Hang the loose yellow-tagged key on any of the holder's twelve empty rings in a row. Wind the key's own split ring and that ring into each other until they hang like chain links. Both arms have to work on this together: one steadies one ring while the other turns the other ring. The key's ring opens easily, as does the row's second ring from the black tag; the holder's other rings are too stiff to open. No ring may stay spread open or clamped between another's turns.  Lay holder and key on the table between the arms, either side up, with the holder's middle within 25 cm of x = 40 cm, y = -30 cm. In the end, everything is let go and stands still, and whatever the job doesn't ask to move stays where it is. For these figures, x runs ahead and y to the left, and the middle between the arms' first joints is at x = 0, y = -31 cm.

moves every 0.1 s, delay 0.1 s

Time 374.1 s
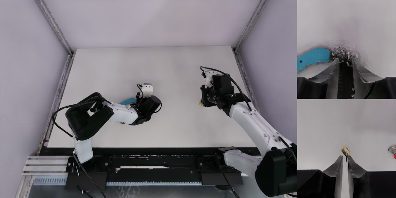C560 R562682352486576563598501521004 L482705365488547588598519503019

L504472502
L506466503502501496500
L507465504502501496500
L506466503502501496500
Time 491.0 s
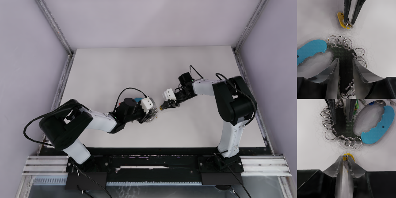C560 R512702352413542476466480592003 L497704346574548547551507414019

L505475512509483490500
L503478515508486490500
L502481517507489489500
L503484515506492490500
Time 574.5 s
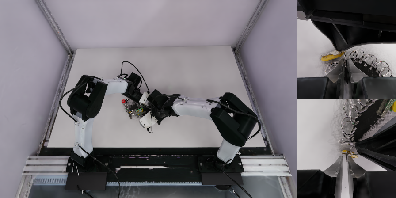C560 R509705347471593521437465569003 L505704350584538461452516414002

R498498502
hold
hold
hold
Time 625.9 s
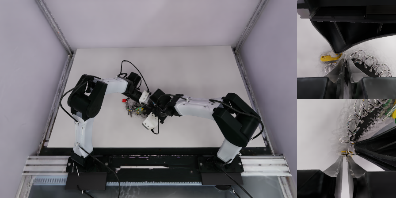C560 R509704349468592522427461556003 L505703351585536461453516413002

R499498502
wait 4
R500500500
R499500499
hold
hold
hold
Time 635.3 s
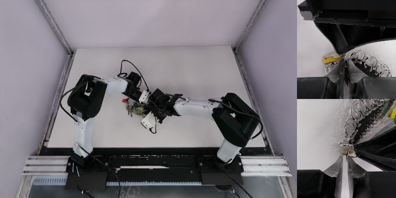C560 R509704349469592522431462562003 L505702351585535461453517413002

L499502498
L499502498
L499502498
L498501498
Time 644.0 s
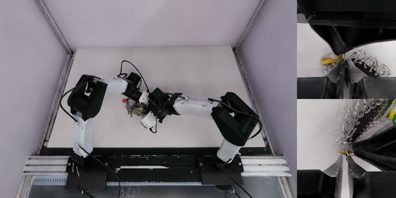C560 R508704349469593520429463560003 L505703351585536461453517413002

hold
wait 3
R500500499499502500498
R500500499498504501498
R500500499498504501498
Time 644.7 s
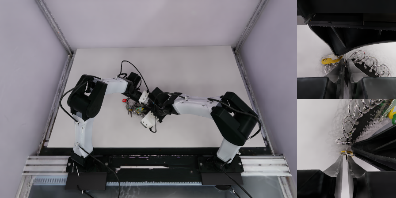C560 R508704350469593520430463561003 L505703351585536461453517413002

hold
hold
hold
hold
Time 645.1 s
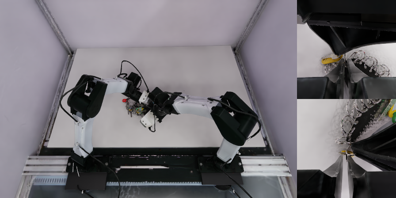C560 R508704349469593520432464563003 L505703351585536461453517413002

hold
hold
R500500500
R501500500500501500498
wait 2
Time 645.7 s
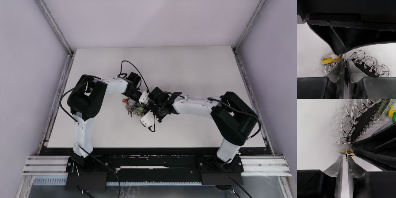C560 R508704349469593520432464564003 L505703351585536461453517413002

hold
hold
hold
R500500500499501500498
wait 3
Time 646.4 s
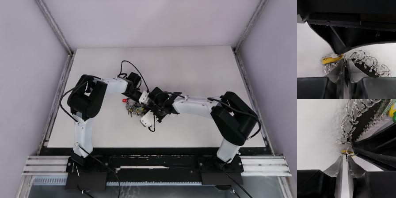C560 R508704349469593519433464565003 L505703351585536461453517413002

hold
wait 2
R500499501501498499498
R499499501502496498498
R499499501502496498498
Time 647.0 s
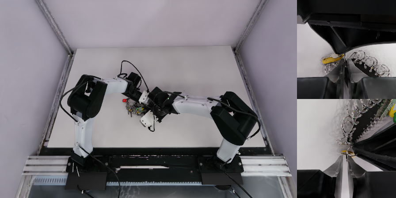C560 R508704349469593519433465565003 L505703351585536461453517413002

R499499501502497499498
R499499501502497499498
hold
hold
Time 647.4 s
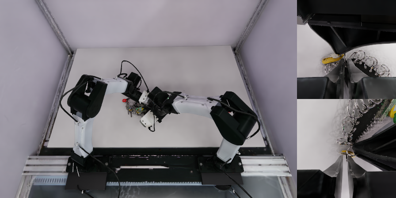C560 R508704349470594518432465564003 L505703351585536461453517413002

hold
R500499502
R500499502
R501499502
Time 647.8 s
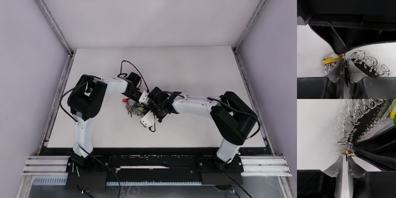C560 R508704349470594518430465563003 L505703351585536461453517413002

R500499502
hold
hold
hold
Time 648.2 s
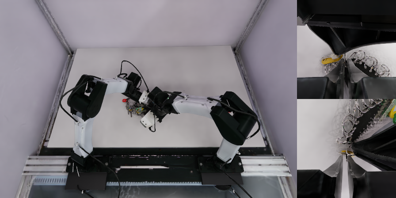C560 R508704350470593519430465562003 L505703351585536461453517413002

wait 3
R500500499499502500498
R500500499498504501498
R500500499498504501498
R501500499498503501498
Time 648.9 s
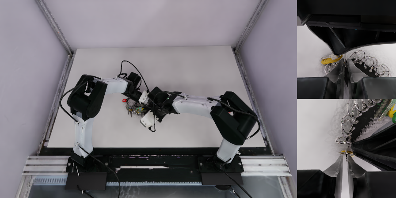C560 R508704350470593519431465563003 L505703351585536461453517413002

hold
hold
hold
R499500499500499500498
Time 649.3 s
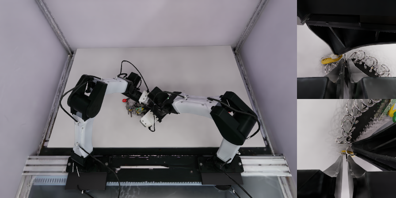C560 R508704350470593519432465564003 L505703351585536461453517413002

R498500499500497499498
R498500499500497499498
R499500500500497499498
hold
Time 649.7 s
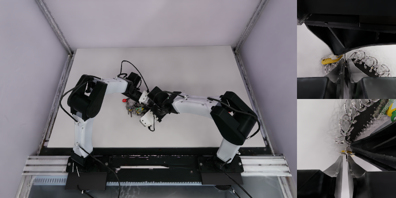C560 R508703350469593520432464564003 L505703351585536461453517413002

R501502499
R501502499
R500502498
R500502499
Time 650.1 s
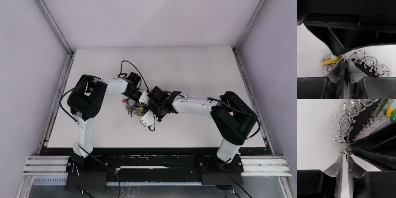C560 R508703350470593519431464563003 L505703351585536461453517413002

R500502499
hold
hold
hold
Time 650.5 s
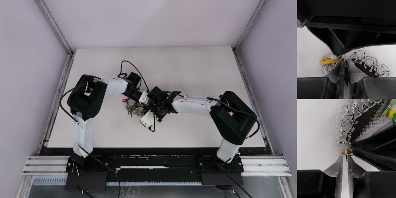C560 R508703350470594519430465562003 L505703351585536461453517413002

hold
R500500499
R499500499499501500498
hold
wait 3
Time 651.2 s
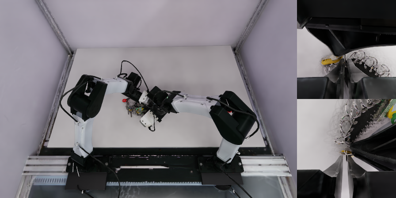C560 R508703350470594518430466562003 L505703351585536461453517413002

hold
hold
hold
hold
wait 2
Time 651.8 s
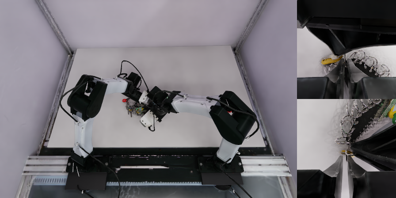C560 R508703350471594518430466563003 L505703351585536461453517413002

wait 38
R500500499500501500498
hold
hold
hold
hold
hold
hold
hold
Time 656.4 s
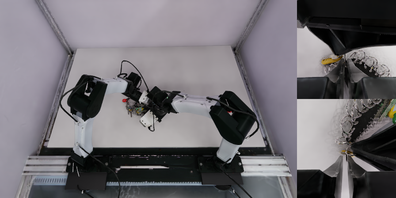C560 R508704350471594518431466564003 L505703351585536461453517413002

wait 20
L500500501499500499499
L501500502498501497499
L501500503497501495499
L503500504497502493499
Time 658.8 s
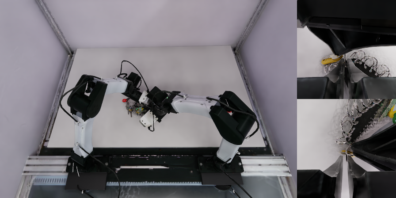C560 R508704349471594518431466564003 L505703351585535461453516413002

L504501503497502494499
L504502504497501495499
L503502503498501496499
L503502503498501496499
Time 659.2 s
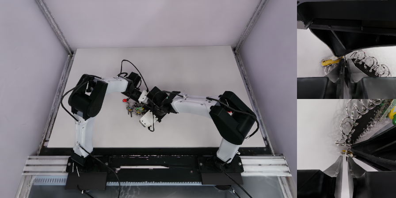C560 R508704349471594519431466564003 L505702351585533459452516413002

L503502503498501496499
L503502503498500495499
L503502502498500496499
L503502502500500497499
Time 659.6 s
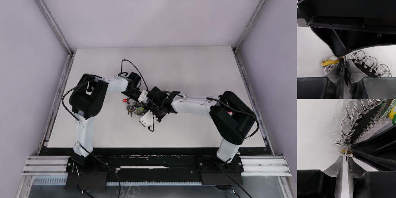C560 R508703349471594519431466564003 L505702351585531458452515413002

L502502502
L502502502
L501501502
hold
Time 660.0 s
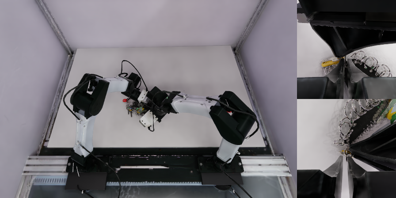C560 R508703350471594519431466564003 L506703351586529458453515413002

hold
hold
hold
hold
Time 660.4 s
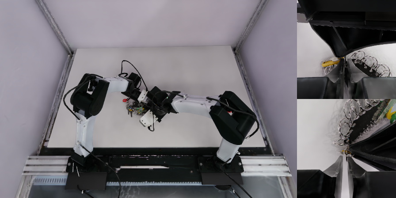C560 R508703350471594519431466564003 L506703351586529458453516413002

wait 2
R501500500499501501498
R503500501499502501498
R504500501500502502498
R505500500500503503498
R505501498500503503498 L499501498
R505501497500502503498 L498501498
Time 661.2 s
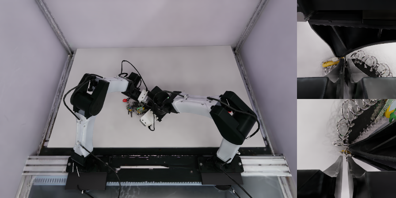C560 R508703351470593520432464564003 L506703352587529459453518413002

R505501497 L498500498
R505500497 L498500498
R505500497 L498500498
R505500497498502500498 L499500498
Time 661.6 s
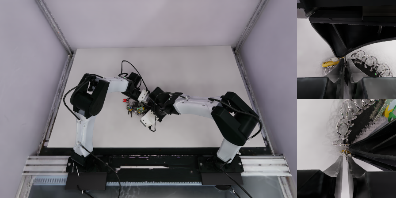C560 R508703351468592522433461564003 L506703352587529459453518413002

R505500497 L499500498
R505501497 L499500498
R505500498
R504501498
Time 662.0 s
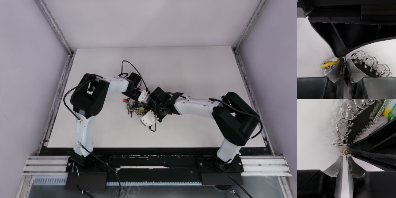C560 R509703350467592521434461565003 L506703352586529459453517414002

R503501499
R502501500
R502501500
R502501500
hold
R502501500
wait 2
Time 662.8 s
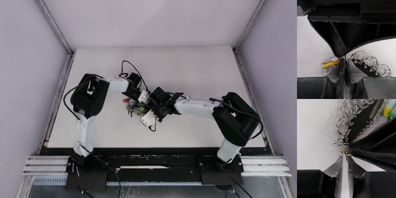C560 R509703350467592521435461565003 L506703351586529458453517414002

hold
hold
R497497504
R492494508503500503498
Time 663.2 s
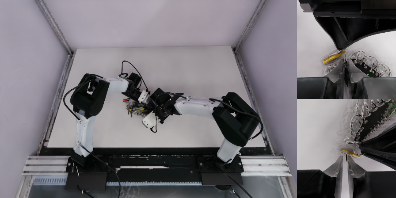C560 R511705348471594518433467567003 L506703351586530459453516413002

R492494508504500503498
R492494508503500503498
R492494507503500503498
R494495507503500502498
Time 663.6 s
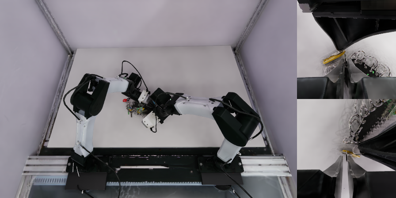C560 R511705348470594518433466566003 L506703351586530459453516413002

R495496505
R496496504
R498497504
R499498503
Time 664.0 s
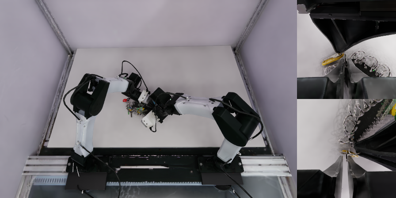C560 R510704349468593520434463566003 L506703351586530459453516413002

R500499502
hold
hold
hold
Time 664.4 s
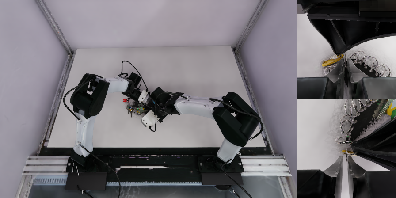C560 R509704349468592520434463566003 L506703351586530459453517413002

hold
R501501500499501500498
R501501499
R501501499499502500498
R501502498498503500498
R501502498498503500498
R502502498498503500498
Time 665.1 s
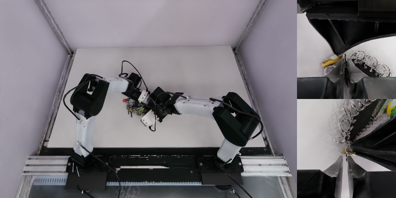C560 R509703350468592521435462566003 L506703351586530459453517413002

R502502498
R502502498
R502502498
R501502498
